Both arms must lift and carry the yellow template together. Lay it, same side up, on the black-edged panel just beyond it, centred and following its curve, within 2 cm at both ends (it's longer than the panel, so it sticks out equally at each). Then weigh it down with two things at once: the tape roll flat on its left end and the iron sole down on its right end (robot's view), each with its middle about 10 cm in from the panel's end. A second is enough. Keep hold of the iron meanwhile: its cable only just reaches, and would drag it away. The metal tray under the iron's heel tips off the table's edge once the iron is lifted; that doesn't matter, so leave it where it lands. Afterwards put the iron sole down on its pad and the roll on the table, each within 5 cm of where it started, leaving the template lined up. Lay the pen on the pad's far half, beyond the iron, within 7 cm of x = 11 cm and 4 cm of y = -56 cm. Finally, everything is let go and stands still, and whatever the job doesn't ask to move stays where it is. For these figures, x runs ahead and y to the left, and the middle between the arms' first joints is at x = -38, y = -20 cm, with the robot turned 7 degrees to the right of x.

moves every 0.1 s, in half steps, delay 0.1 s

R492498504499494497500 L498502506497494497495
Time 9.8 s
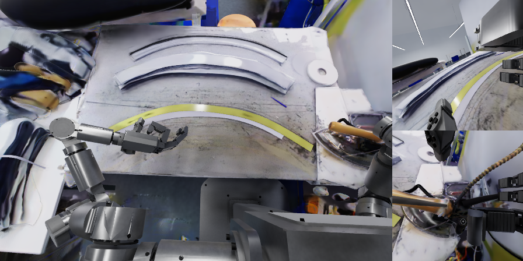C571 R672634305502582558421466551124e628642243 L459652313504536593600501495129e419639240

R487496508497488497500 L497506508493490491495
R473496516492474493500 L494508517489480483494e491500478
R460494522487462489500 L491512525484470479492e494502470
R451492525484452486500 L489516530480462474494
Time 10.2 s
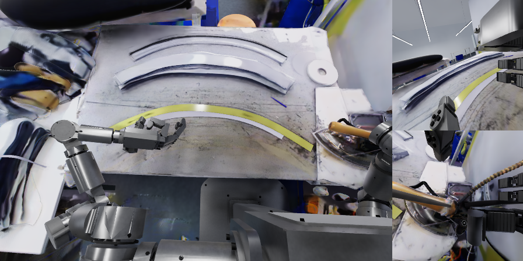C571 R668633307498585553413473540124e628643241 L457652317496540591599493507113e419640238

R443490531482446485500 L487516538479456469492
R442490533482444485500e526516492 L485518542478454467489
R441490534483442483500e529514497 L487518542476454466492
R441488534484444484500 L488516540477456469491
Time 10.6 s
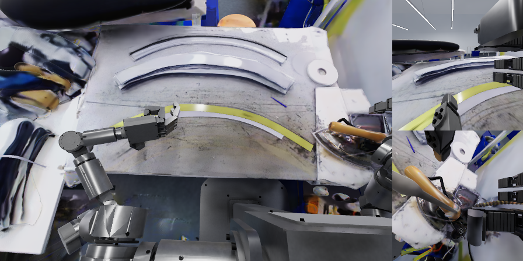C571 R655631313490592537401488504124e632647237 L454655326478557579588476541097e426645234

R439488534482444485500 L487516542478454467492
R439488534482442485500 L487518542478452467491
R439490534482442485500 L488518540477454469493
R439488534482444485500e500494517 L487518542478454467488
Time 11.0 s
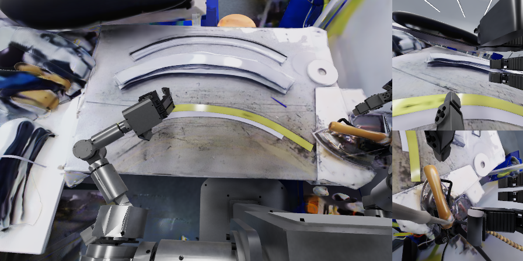C571 R642630320491598518407498462124e636648238 L450658336470575559560467573080e438651232

R439488534484444486500e495488526 L487518542478454467492
R429496528487448489500 L487518542477454469491
R422508523489454490500 L489518543477454469492
R412524516492462493500 L490522539480460472492
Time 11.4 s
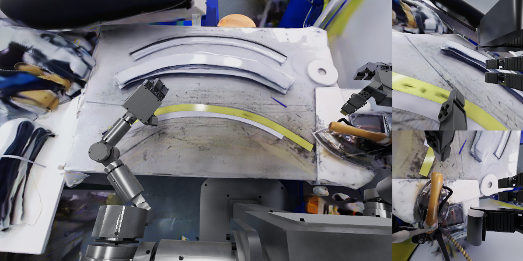C571 R628629326498600503430501429124e637647242 L447661345473590534522471593061e451654233

R398536507496468499500 L492526533483466475493
R393548503498472499500 L496532524488474481500
R390554499498476499500 L498536516491482488500
R394560494499484504484 L504532508494492492500
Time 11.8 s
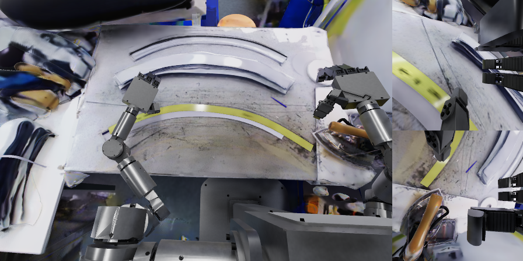C571 R603640328501600500451500413124e636647240 L444667352482597518492481598050e461655236

R396566493497490508484e469502462 L506530500
R413570493497498509462e463498460 L507520498
R420572491496504511460 L507512498
R443568493495506507500 L507506498
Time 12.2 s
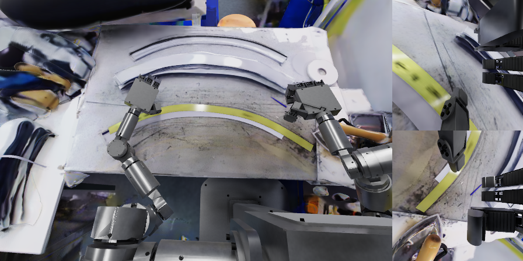C571 R583656325493600497454494412062e632648233 L443671352483597517491482598050e463654236

R463560496496506505492 L507506498
R484544498499504504491 L507506498
R497528501 L507504498
R503514503 L503502499
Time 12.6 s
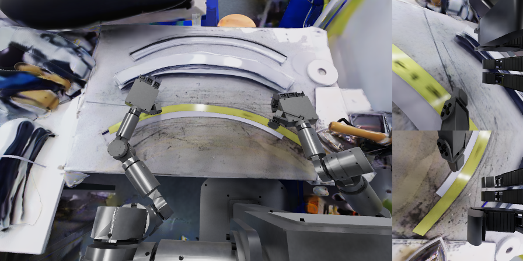C571 R577665324490599496452492413053e630648230 L444671352483597517491482598050e463654236

R502504505
R501498504
R501496503
R503496503
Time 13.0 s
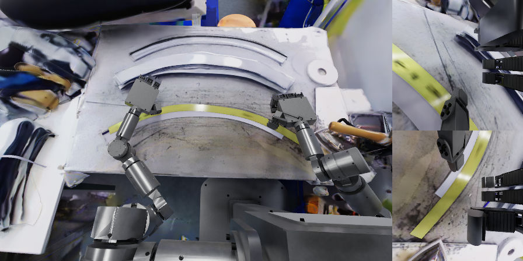C571 R577667324490599496452492413053e630648229 L444671352483597516491482598050e463654236

R502496505
R502496505
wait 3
L500504500
L500506500
L501508498
L501512498
L501516498
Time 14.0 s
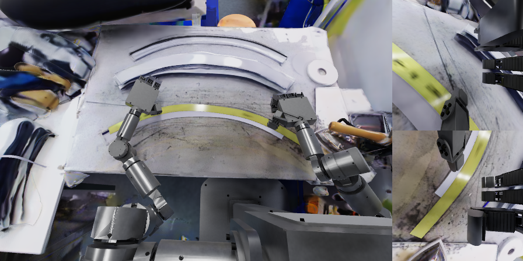C571 R577667325490599496452492413053e630648229 L444672352483597517491482598050e464654236

L501514498
L501512498
L501508498
L500506500
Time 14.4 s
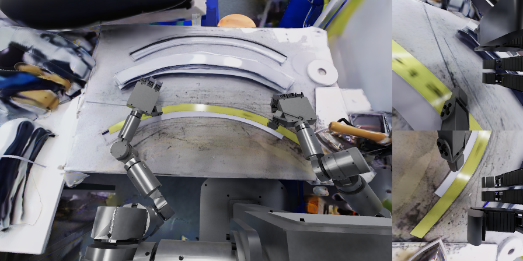C571 R577667325490599496452492413053e630648229 L444675352483597517491482598050e464654236

L500506500
L500506500
L500504500
L500504500
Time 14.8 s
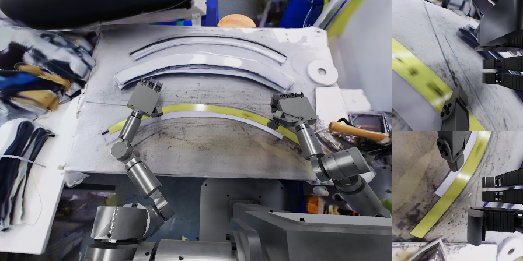C571 R577667325490599496452492413053e630648229 L444677352484597516491482598050e464655236

hold
hold
L500502500
hold
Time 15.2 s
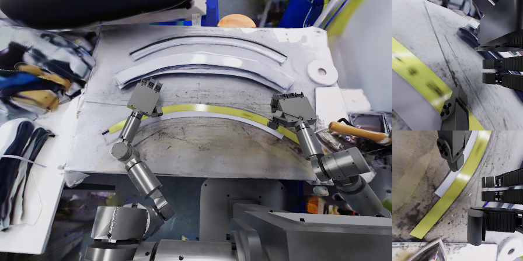C571 R577667325490599496452492413053e630648229 L444677352484597517491482598050e465655236

hold
hold
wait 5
L500502500
L500504500
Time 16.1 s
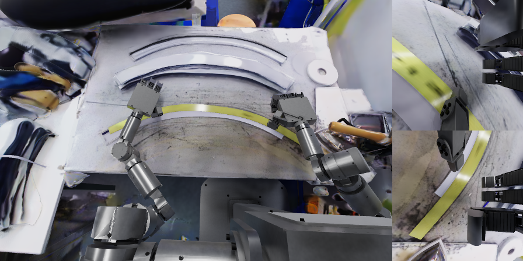C571 R577667325490599496452492413053e630648229 L444677352484597517491481598049e465654236

hold
hold
hold
hold
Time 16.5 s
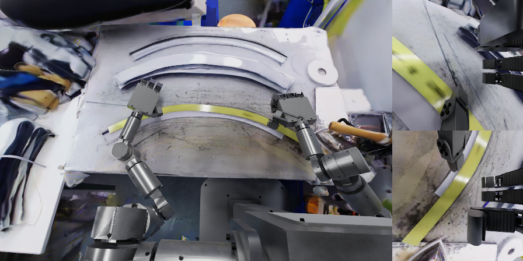C571 R577667325490599496452492413053e630648229 L444677352484597517491481598049e465654236

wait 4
L500502500
hold
hold
L500502500
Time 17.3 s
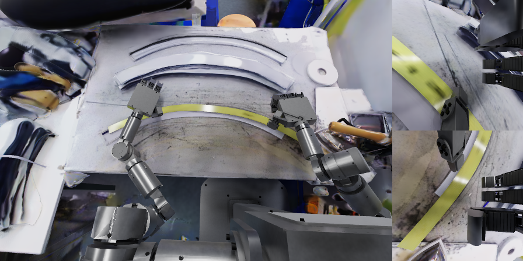C571 R577667325490599496452492413053e630648229 L444677352484597517491481598049e465654236

hold
L500502500
hold
hold
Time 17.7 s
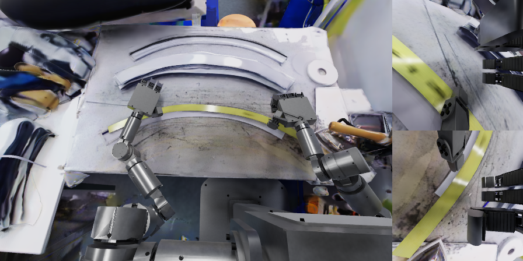C571 R577667325490599496452492413053e630648229 L444677352484597517491481598049e465654236

hold
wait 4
R501504498
R503508499501500498500
R504514499503500497500
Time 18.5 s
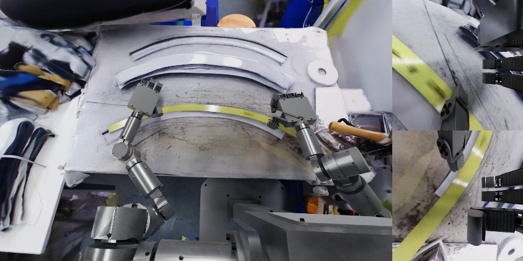C571 R577667325490599496452492413053e630648229 L444677352484597517491481598049e465654236

R505518498
R505522498503502499500
R504524499e497502480
R504522499e494500481
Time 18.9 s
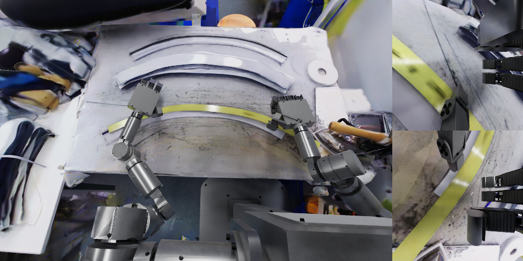C571 R578671325491600498451494413053e632649228 L444677352484597517491481598049e465654236

R503518499
R500510500
R500508500
R500506500501500498492
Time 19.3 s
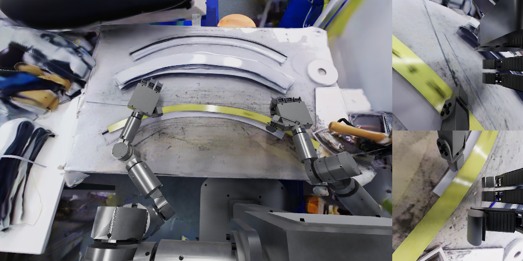C571 R579674324491600499451494413053e631649226 L444677352484597517491481598048e465654236

R500502500501500498492
R500500500500500500492
R500500500500500500494e491498488
R500502500500500500490e492498487
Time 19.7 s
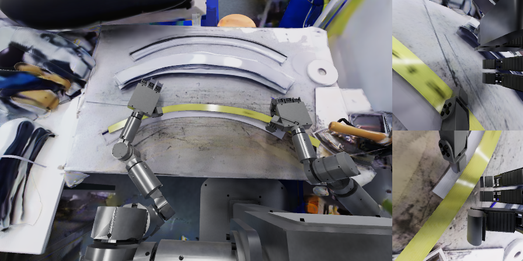C571 R579675324492600499451495413036e631649226 L444677352484597517491481598048e465654236

R498502499500500500493
R500500500500500500495
hold
L500494500
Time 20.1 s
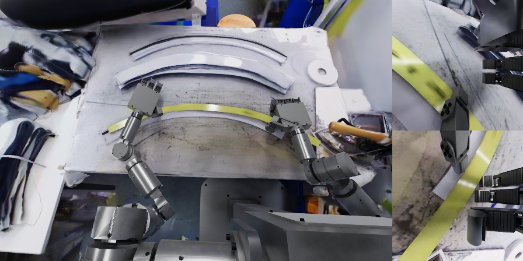C571 R579675324492600499451495413029e631649225 L444677352484597517491481598048e465654236

L500488500
L500474500
L500462500
R500498500503500499500 L488456485497492501500
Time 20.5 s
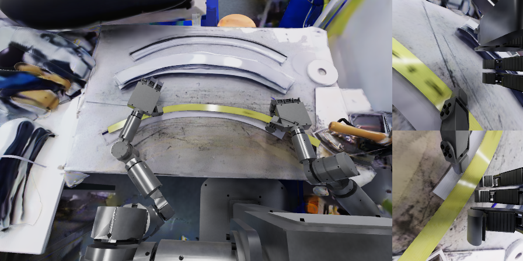C571 R578675324492600499451495413029e630649224 L446674352485597517492482598050e465655235

R500494500505500498500 L478452471496486501500
R500482500511500498500 L465460454496476501500
R499474502516498497500 L459470443494470500500
R499466502519498494500 L463486449493474502500
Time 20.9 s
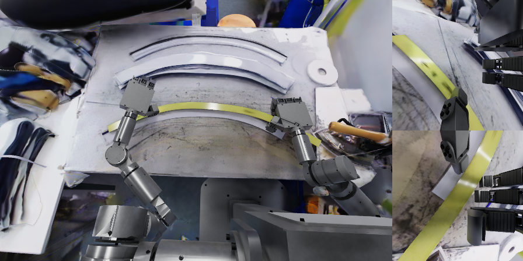C571 R578672325494600506451502413029e631649223 L439664343484598511476486596050e468655230

R500458500524498493500e499502474 L469498455493476502500
R500462500524498493500e497502471 L484506473496486499500
R498468499521498495500 L494510492
R498476499514500496500 L498508499
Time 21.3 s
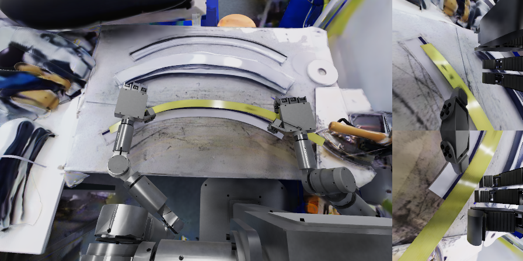C571 R578665325497598520452516414029e632650219 L435664337483598506466489593050e473655225

R500484500510500497500 L500504500
R500492500e491498482
Re489496483
hold
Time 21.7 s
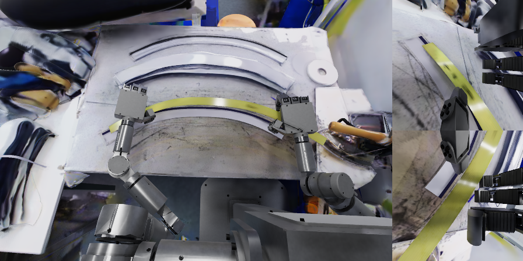C571 R578662324498597526453522414029e632650218 L435665337482598505465489593050e473655225

hold
hold
L500504500
L500508500
L499514502
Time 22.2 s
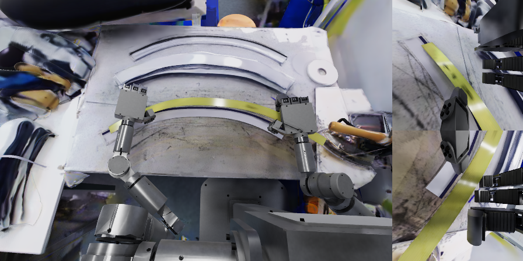C571 R578662324498597526453522415029e631650217 L435666337482598505466489593050e473655225

Re486494485 L499520502
Re485494482 L500524500
L500526500498500499500
L502520501
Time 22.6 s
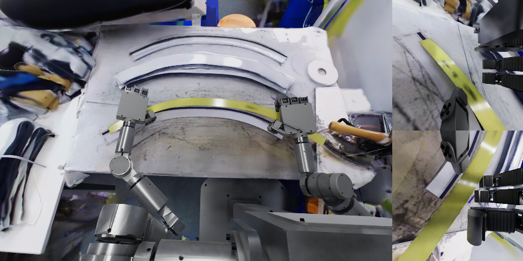C571 R578662324498597526453522414029e630649215 L434671337482598505466489593050e473655224

L502516501
L500510500
L500506500
Re488494487 L500504500500500500494
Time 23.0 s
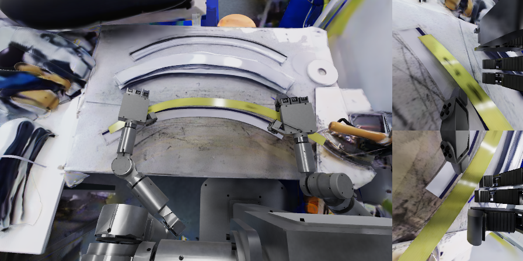C571 R578662324499596526453523414029e630649215 L434673337482598505466489593050e474655224

Re488494487 L500502500500500500494
L500502500500500500490
L500502500500500500493
L500500500500500500493
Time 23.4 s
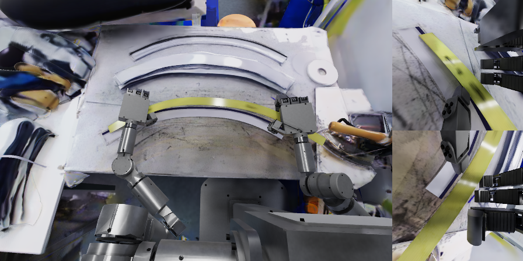C571 R578662324498596526453522414029e628649214 L434674337482598505466489593037e474655224

L500500500500500500494
L500502500500500500494
L500502500500500500495
L500498500
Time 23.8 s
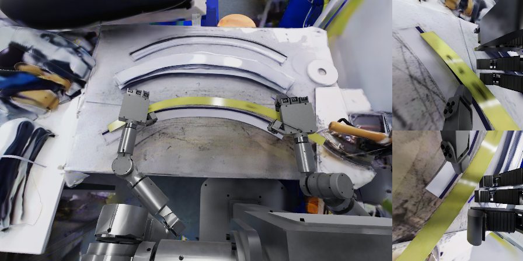C571 R578662324498596526453522414029e628649213 L434674337482598505466489593028e474655224

R500500500497500501500
R500502500495500502500 L498490499497500503500
R497504501494500504500 L498480499494500506500
R496504501491500507500 L494470498491500507500
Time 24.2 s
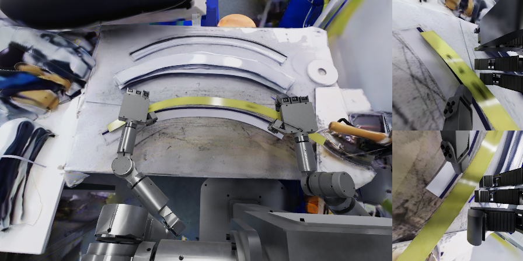C571 R578662325497597524453520414029e627648213 L434672337481598502465491593026e473655225

R497504501488500511500 L494464498488500509500
R493506502488498511500 L489462496490498511500
R489506502490498511500 L486464493490498511500
R479504505490496509500 L476474485491496507500
